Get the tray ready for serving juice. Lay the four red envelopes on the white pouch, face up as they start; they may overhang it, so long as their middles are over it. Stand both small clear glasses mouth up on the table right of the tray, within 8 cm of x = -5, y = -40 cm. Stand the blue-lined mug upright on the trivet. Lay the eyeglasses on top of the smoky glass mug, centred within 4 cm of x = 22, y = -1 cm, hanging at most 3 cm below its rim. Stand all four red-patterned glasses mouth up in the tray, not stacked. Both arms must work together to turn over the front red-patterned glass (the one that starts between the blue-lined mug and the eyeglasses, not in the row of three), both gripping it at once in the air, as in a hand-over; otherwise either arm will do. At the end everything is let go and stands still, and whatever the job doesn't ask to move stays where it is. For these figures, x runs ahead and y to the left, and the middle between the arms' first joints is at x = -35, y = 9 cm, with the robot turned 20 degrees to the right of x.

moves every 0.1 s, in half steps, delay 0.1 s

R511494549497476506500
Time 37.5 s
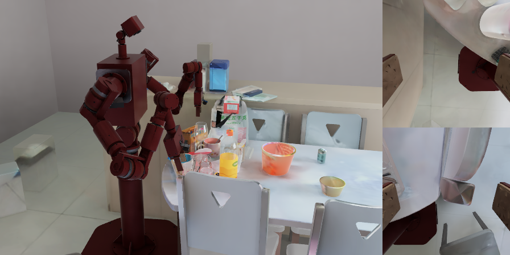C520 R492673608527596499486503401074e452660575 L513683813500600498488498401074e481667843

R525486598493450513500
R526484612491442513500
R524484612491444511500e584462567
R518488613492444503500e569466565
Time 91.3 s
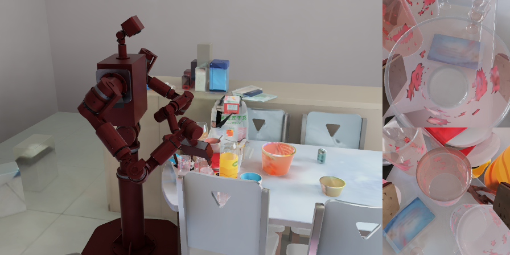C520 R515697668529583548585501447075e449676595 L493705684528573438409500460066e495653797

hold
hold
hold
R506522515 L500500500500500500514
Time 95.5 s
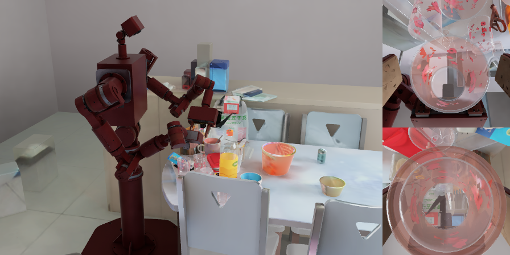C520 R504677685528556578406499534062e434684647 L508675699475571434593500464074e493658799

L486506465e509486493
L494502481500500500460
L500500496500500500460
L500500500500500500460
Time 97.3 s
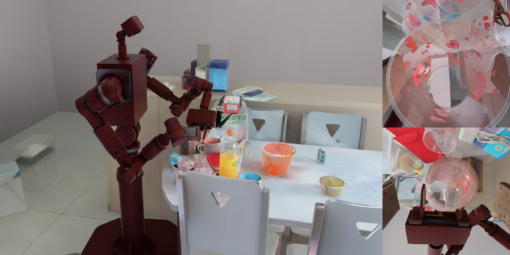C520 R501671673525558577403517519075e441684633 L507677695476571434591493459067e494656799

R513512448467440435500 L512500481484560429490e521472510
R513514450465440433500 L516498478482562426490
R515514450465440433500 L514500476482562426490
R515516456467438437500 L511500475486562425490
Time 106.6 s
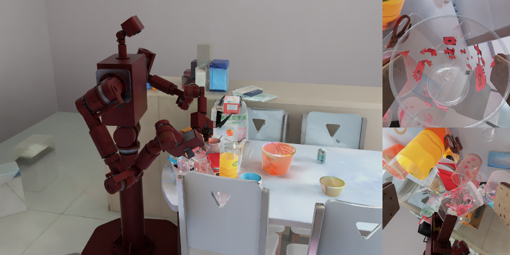C520 R507671637545565561414549511075e438683606 L514679670500574433438447443066e500639788

L510506443502560423490
L508530459503550437490
L503554474505542453490
L500572486505524473490
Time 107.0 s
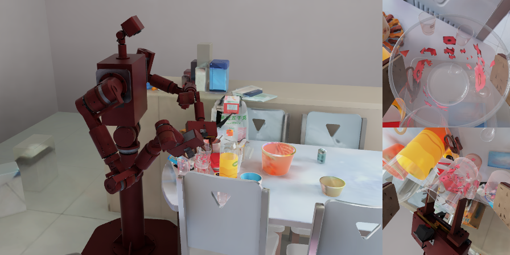C520 R507671637545565561414549511075e438683606 L516683659509572432403492479066e499635780

L498586496503510492490e483524488
L498582500e483526492
L500574502
L498552500
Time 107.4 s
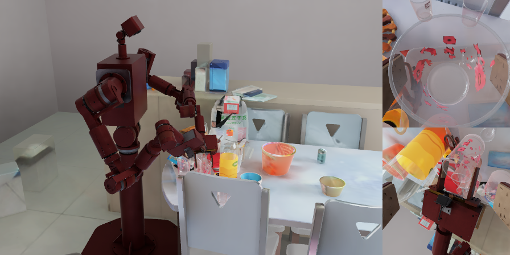C520 R507671637545565561414549511075e438683606 L517700658509573432401500487066e495639777

L498530498
L500512498
Re495500490
Re495500490
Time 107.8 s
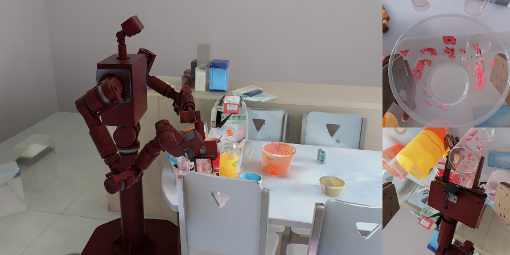C520 R507671638545565561414549511075e438683606 L517706658509573432401500487066e493643776

hold
hold
L500500500500500500514
L500500500500500500508
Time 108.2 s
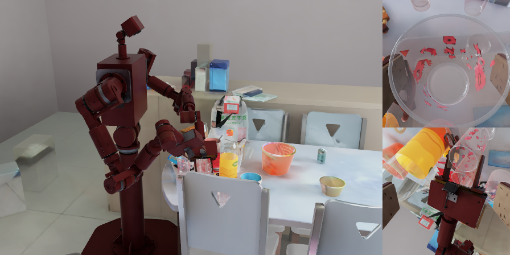C520 R507671638545565561414549511075e438683605 L517706658509573432401500487068e493643776

hold
hold
hold
hold
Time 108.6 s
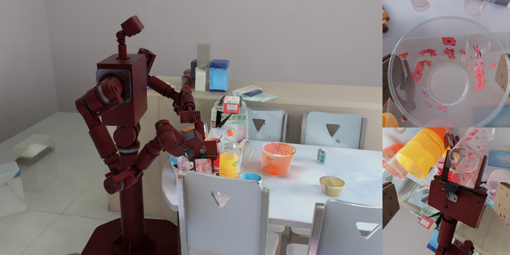C520 R507671638545565561414549511075e437683605 L516706658509573432401500487075e493642776

hold
L500476500
L500450500
L501430508
L500420516
L501418532
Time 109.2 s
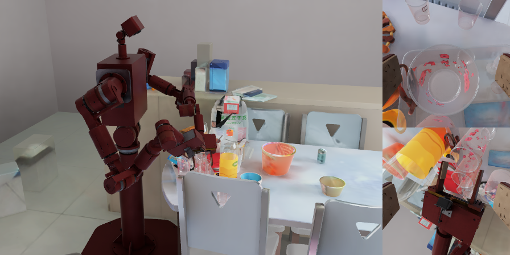C520 R507671638545565561414549511075e437683605 L515695659508573432401499487074e497638779

L499420544
L496426559
L493432569
L501464542
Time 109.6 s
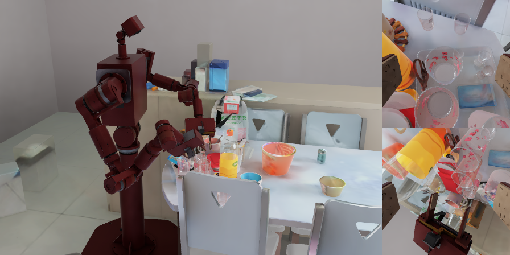C520 R507671638545565561414549511075e437683605 L513678669508573432401499488074e504632789

L505492510e507486509
Le504490500
hold
hold
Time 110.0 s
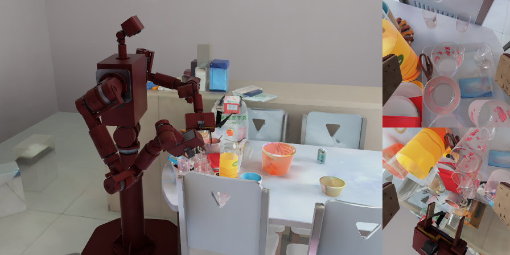C520 R507671638545565561414549511075e437683605 L514675673509573432401500487074e506629793

hold
hold
hold
hold
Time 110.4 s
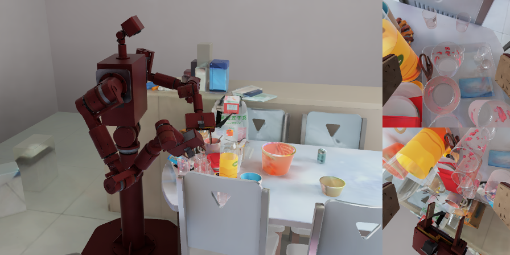C520 R507671638545565561414549511075e437683605 L514675673509573432401500487074e506629793

hold
hold
hold
hold
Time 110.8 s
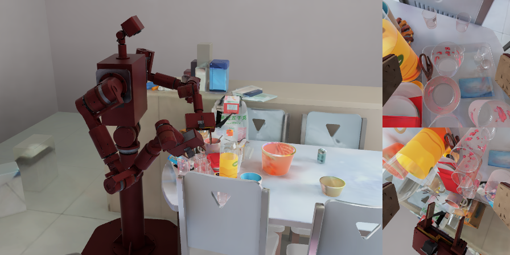C520 R507671638545565561414549511075e437683605 L514675673509573432401500487074e506629793

hold
hold
hold
hold
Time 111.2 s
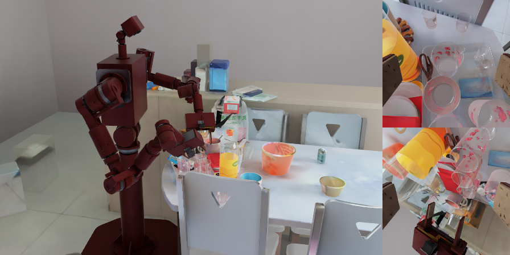C520 R507671638545565561414549511075e437683605 L514675673509573432401500487074e506629793

done
